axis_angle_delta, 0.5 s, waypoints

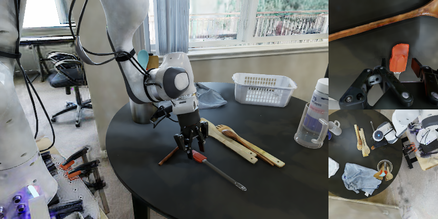R 476 -208 20, 1 -31 -95, 100 -7 3, 54. Camera 10 -572 495, 59 67 -46, 74 -67 -2

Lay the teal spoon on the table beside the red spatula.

position: 1.7 7.9 9.0; rotation: 0.99 -0.02 -0.11 17.5; gripper: 4.4
